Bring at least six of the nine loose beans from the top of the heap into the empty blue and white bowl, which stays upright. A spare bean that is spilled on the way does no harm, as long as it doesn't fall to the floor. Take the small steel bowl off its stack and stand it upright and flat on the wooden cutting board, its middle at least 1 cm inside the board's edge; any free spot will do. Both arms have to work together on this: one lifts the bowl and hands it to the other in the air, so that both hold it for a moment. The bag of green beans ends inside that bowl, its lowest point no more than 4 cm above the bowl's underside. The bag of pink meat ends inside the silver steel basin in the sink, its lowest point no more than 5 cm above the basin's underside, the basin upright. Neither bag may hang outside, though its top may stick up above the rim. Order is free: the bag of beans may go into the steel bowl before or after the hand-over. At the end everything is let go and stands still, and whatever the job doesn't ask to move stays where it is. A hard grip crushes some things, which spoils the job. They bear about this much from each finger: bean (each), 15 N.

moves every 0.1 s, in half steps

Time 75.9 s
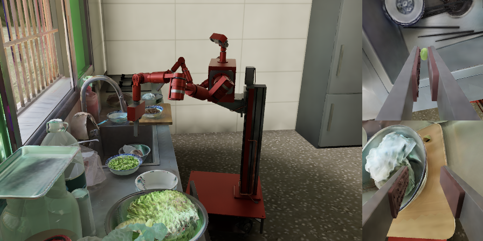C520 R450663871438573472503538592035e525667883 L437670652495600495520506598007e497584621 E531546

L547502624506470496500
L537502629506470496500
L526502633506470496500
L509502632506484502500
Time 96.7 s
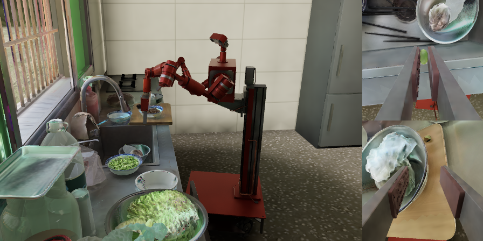C520 R450663871438573472503538592035e525667883 L442670705488599504502496600008e485575648 E531546

L444500622505530524500
L438500619505530524500
L434500618507530525500
L435500618507530525500
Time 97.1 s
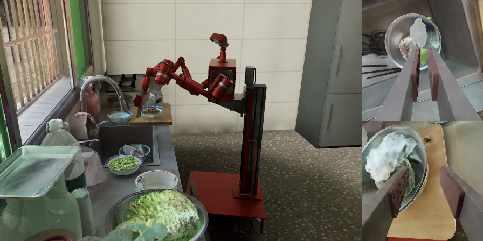C520 R450663871438573472503538592035e525667883 L428669731472595513525494597008e480577664 E531546

L436500619505528524500
L436500619505528524500
L436500619508530523500
L436502619508530523500
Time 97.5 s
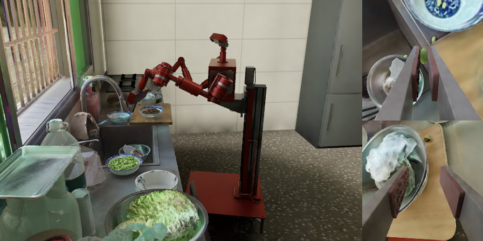C520 R450663871438573472503538592035e525667883 L413669756460588525546496589008e477584680 E531546

L438516609506526522500
L440528599506524522500
L446548575506518516500
L454566557507510509500
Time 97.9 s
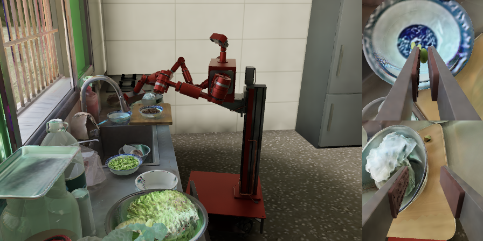C520 R450663871438573472503538592035e525667883 L400676775452580536560499580008e476598693 E531546

L466566540504506506500
L474560530505506504500
L487534514
L498512504
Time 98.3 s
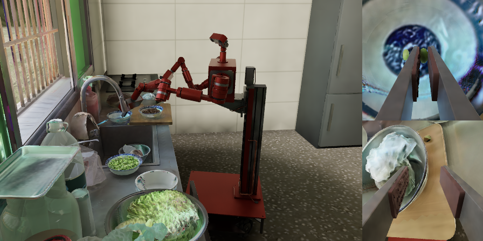C520 R450663871438573472503538592035e525667883 L396685779452578540562499578008e476609699 E531546

hold
hold
hold
hold
L500498500500500500508
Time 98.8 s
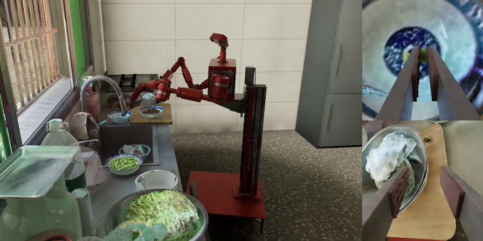C520 R450663871438573472503538592035e525667883 L396685780451578540562499578010e476608699 E531546

L500498500500500500508
L515476491496498498500
L528452479493496495500
L543434460491494492500
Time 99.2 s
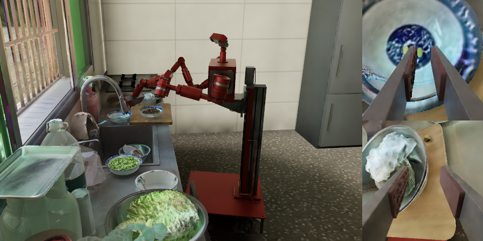C520 R450663871438573472503538592035e525667883 L401679777453581536561499579015e476601696 E531546

L554424440489490489500
L561442413492480483500
L566472391492472477500
L564486380493470475500
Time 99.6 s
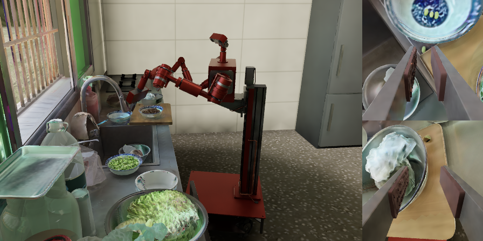C520 R450663871438573472503538592035e525667883 L415670758461589524547497588015e477585682 E531546

L564494380495470476500
L564498380494470478500
L564498381494472478500
L564498380493472475500e514486415
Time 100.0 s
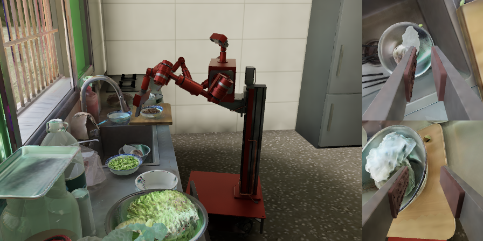C520 R450663871438573472503538592035e525667883 L429670732473596512526495597015e480578665 E531546

L564498380493470475500
L564498380495470476500
L561498378495470476500
L548498372493468475500
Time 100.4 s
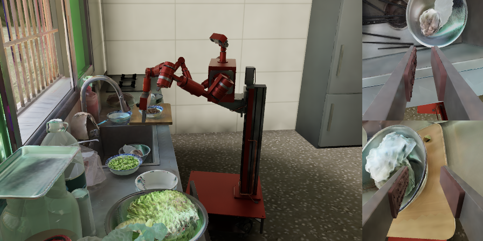C520 R450663871438573472503538592035e525667883 L442670706490599503502497600015e484577648 E531546

L537498368493468475500
L521498370491458490500
L506498374487450505500
L488496375486448513500
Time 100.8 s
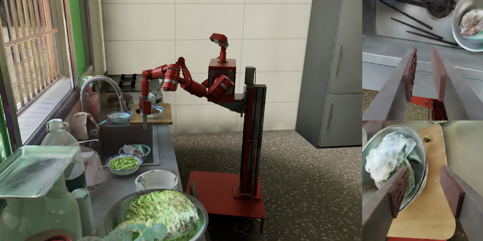C520 R450663871438573472503538592035e525667883 L445670678495600493469505595015e491577635 E531546

L476496372484444517500
L465496372482444516500
L458496374482446516500
L456498375484446517500
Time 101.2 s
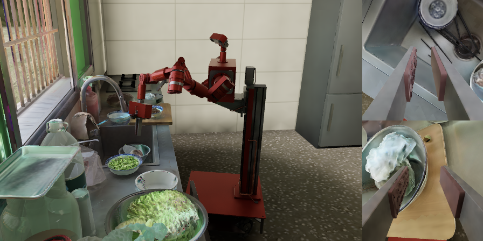C520 R450663871438573472503538592035e525667883 L438670651489597477432509573015e495578627 E531546

L455498370484444517500
L460502374482444516500
L462506375482444516500
L470516383485448515500
